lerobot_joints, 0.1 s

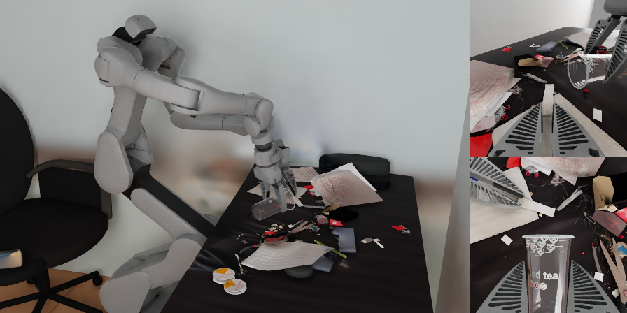R joints 11 -23 -100 -85 95 -61 -12, 504 25 40, 13 21 -97, 85 -53 -1, 80. L joints 82 20 -9 -101 8 19 -57, 522 187 21, 58 -60 -55, -73 -68 -4, 19. Camera 967 -1665 860, -32 88 -34, 94 34 0
{"right_j1.pos": 11.1, "right_j2.pos": -23.1, "right_j3.pos": -99.8, "right_j4.pos": -85.0, "right_j5.pos": 94.6, "right_j6.pos": -61.3, "right_j7.pos": -11.7, "right_grip.pos": 67, "left_j1.pos": 82.0, "left_j2.pos": 19.7, "left_j3.pos": -9.4, "left_j4.pos": -101.3, "left_j5.pos": 7.7, "left_j6.pos": 19.4, "left_j7.pos": -56.9, "left_grip.pos": 16}

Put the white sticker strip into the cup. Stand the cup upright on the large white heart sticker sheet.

{"right_j1.pos": 11.0, "right_j2.pos": -23.4, "right_j3.pos": -99.8, "right_j4.pos": -85.3, "right_j5.pos": 94.4, "right_j6.pos": -61.2, "right_j7.pos": -11.7, "right_grip.pos": 64, "left_j1.pos": 82.1, "left_j2.pos": 19.7, "left_j3.pos": -9.4, "left_j4.pos": -101.4, "left_j5.pos": 7.7, "left_j6.pos": 19.4, "left_j7.pos": -56.8, "left_grip.pos": 12}
